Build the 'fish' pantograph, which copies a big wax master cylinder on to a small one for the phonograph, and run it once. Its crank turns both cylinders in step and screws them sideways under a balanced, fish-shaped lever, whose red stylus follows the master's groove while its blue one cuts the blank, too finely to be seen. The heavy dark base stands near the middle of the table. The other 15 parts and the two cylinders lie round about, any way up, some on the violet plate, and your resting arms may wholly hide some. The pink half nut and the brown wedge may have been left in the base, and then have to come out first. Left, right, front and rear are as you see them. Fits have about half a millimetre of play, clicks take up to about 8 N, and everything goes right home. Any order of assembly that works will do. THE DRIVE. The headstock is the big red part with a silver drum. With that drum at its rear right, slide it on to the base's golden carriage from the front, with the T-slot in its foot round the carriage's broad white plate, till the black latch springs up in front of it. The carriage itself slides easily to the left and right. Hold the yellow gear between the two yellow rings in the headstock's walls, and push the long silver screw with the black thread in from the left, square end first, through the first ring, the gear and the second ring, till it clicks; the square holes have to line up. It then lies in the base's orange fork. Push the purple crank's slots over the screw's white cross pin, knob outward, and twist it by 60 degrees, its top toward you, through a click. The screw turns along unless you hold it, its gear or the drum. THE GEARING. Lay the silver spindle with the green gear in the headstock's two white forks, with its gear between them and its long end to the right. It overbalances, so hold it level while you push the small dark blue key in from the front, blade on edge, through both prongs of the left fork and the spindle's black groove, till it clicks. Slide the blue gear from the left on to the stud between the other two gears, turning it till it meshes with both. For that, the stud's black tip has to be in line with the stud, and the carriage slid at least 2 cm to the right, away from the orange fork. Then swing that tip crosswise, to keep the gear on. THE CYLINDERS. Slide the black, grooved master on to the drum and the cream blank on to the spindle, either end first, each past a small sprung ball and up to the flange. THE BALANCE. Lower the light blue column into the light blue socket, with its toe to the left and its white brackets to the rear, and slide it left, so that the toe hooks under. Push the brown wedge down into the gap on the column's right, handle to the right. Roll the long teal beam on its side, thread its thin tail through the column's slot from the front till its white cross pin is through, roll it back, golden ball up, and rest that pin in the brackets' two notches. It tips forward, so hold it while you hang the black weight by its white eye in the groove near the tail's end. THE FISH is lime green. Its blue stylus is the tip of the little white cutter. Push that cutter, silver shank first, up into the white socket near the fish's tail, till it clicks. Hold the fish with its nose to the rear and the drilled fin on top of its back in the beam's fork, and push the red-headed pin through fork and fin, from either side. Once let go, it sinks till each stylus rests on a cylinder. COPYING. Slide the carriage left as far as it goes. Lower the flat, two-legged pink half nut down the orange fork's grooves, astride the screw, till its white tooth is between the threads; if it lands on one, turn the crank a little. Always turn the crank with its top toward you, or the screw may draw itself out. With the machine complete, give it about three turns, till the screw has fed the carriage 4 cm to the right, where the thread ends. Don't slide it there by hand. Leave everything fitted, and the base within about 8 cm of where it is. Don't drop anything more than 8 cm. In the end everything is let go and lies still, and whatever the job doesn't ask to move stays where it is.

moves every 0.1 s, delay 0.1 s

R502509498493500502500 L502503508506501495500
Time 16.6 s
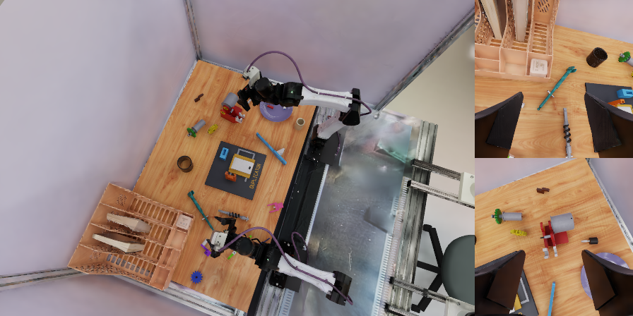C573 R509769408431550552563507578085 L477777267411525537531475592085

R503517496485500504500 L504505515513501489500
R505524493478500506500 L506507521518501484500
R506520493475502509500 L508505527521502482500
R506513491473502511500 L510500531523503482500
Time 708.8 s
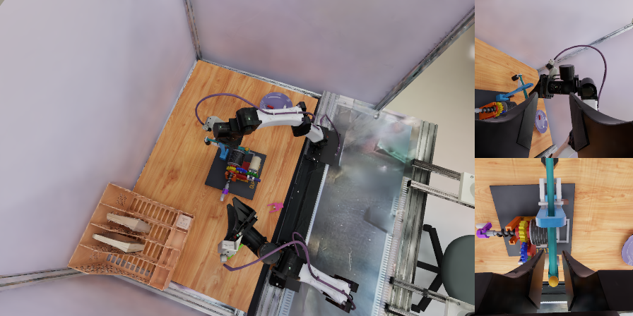C573 R496782356463592512531501595027 L497725283427493568537413532041

R500498500 L509490488503496504500
R500498500 L509491490503497503500
R500498500 L508492490503497503500
L506491492503498503500
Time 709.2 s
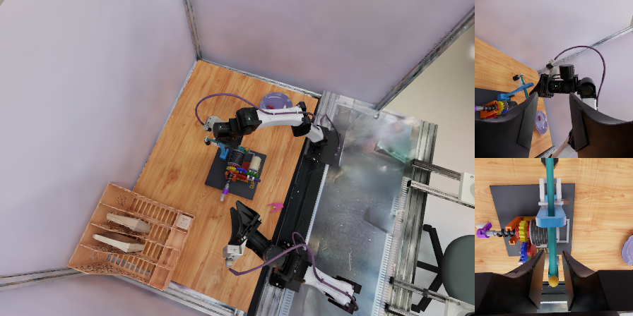C573 R496782356463592512531501595027 L499724281425492566537413532041

L504491494502498503500
R500498500 L502492497502499503500
L502491497502499503500
L503490498502499504500
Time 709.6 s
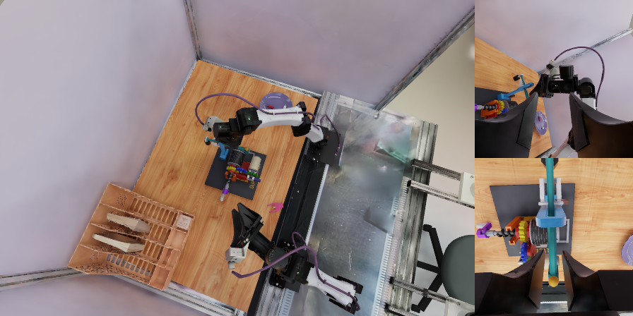C573 R496782356463592512531501595027 L500725279424492565536412532041

L503489498502499504500
L503489498502500504500
L503490498502500504500
L502491499502500504500
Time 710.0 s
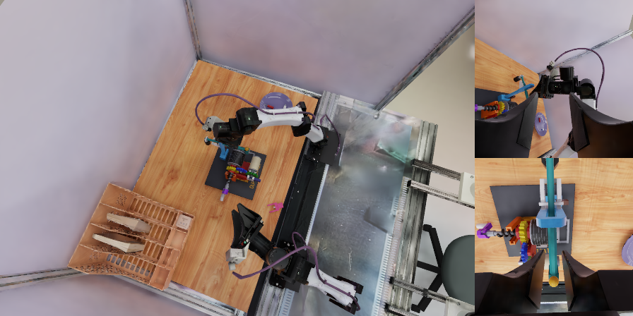C573 R496782356462592512531501595027 L500724279423492564536412532041

L502492500502500503500
L501494500
L500497500
hold
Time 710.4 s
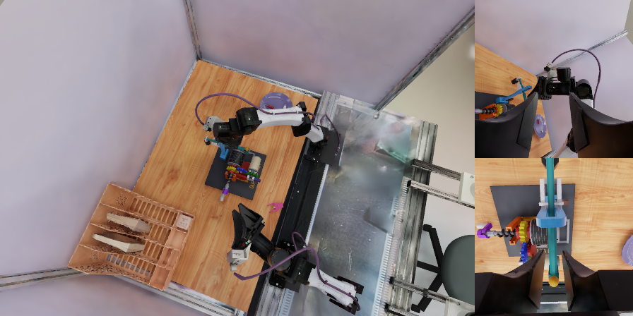C573 R496782356462592512531501595027 L501722278423488563539413531041

hold
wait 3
R501493486500495501500
R502486473500490503500
R503479461500485505500
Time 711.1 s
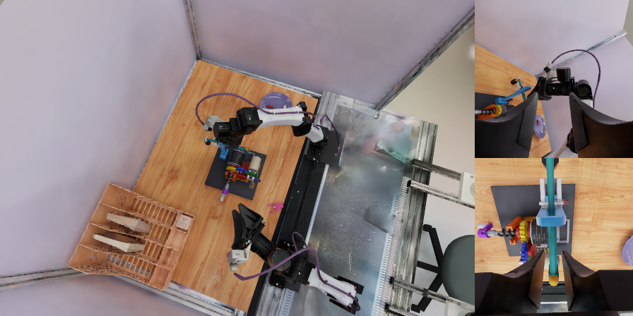C573 R496781355461591511531501595027 L501722278424488563539413530041

R506483454500482505500
R508494454502481502500
R508501457502482500500
R502504456502483501500
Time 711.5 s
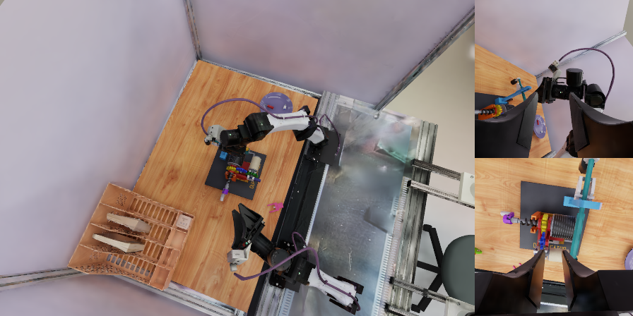C573 R498772342451587503514504599027 L501722278424488563539413530041

R497508453501484503500
R493517451501484502500
R493520464501488500500
R488522465500490502500
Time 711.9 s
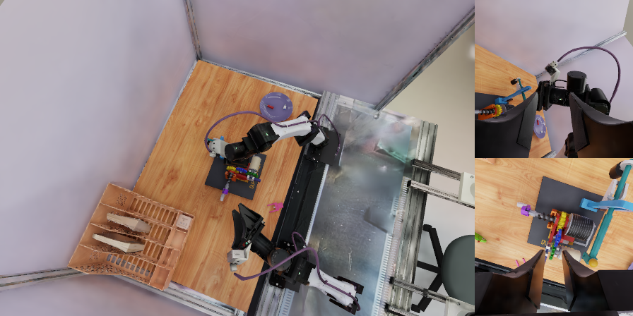C573 R499771329447585495498504600027 L501722278424488563539413530041

R484529464500491502500
R483534457499490503500
R486520462498491505500
R487519460497491506500
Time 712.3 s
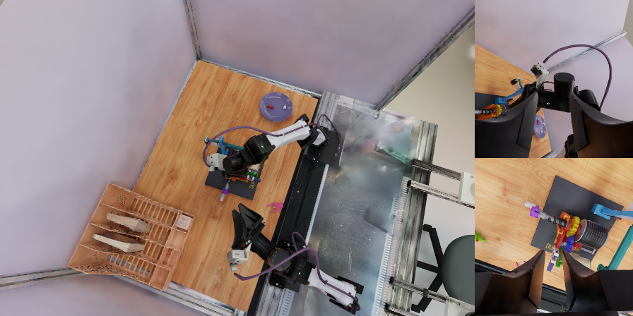C573 R497780321449586493489502599027 L501722278424488563539413530041

R488518461497491507500
R490526458497490506500
R492518464497491506500
R494514463496491507500
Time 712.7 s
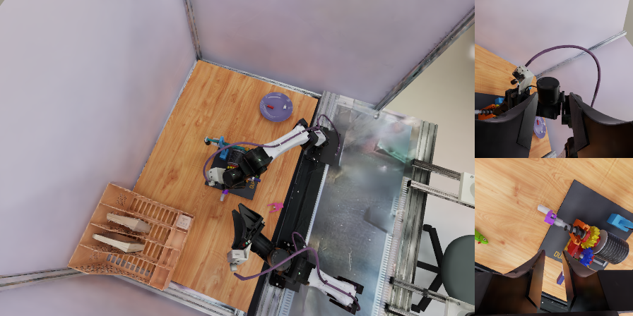C573 R496789311448585489481502598027 L501722278424488563539413530041

R495513462495491508500
R498520459496490508500
R499515465496491507500
R500514464495491508500
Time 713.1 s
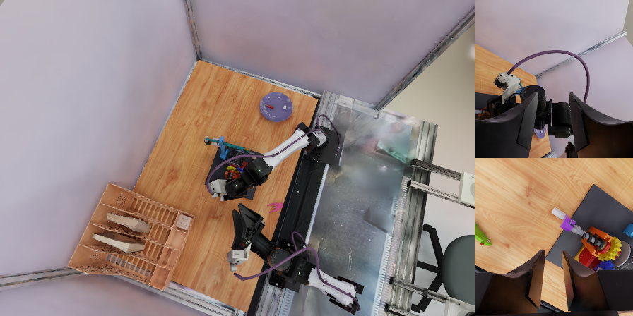C573 R497797302446583484473501596027 L501722278424488563539413530041

R501513465494491508500
R505517462495490508500
R504511466495491507500
R505510462495490508500
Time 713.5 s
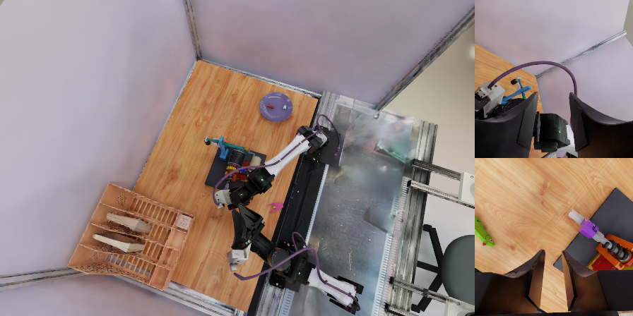C573 R500805294445581478465501594027 L501722278424488563539413530041

R505511461494489508500
R507516458494488508500
R506511464495490507500
R507509460494489508500
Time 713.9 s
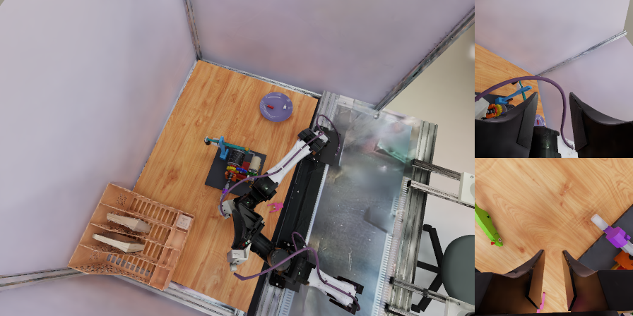C573 R503811286444578472456501590027 L501722278424488563539413530041

R507511457494487508500
R510518454495486508500
R508516461496488506500
R509519461496488505500
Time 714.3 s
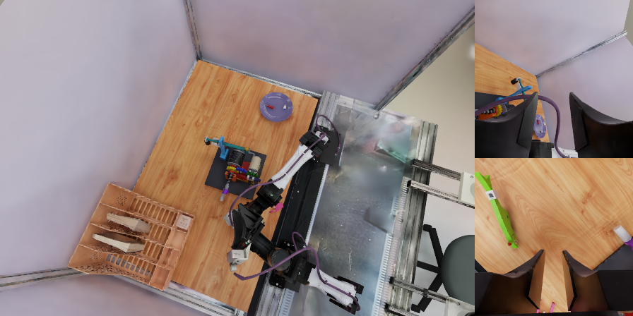C573 R506812276442572463447501585027 L501722278423488563539413531041

R509524465497489503500
R510529468499489502500
R512530469499489502500
R509525476500491501500
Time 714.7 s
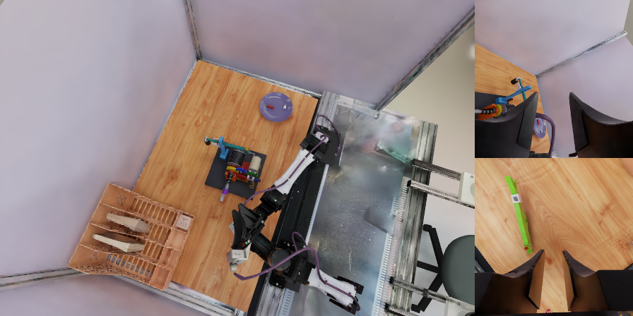C573 R509814268442568456440500580027 L501722278423488563539413531041

R508522479499493501500
R506519481499494501500
R506520482499494500500
R508522482500494500500
